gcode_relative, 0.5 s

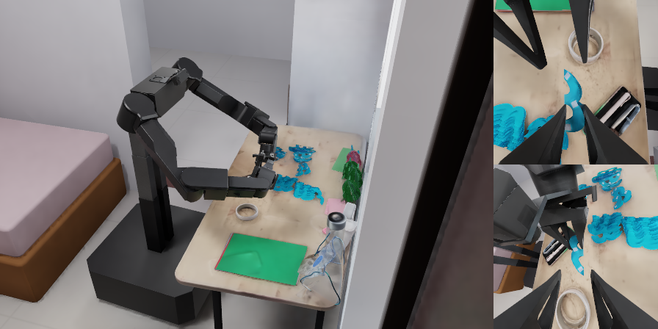R 473 -61 136, -29 70 -65, 95 11 -30, 46. L 452 7 100, 3 -50 -87, -100 -8 1, 26. Camera 909 -1467 1216, -28 78 -56, 94 34 0

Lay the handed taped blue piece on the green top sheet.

T1 G91 G1 X-0.6 Y0.7 Z-1.1 A0.0 B0.7 C0.3 S47.0
T2 G91 G1 X-0.3 Y-3.5 Z1.1 A-0.1 B-0.2 C-0.8 S21.8
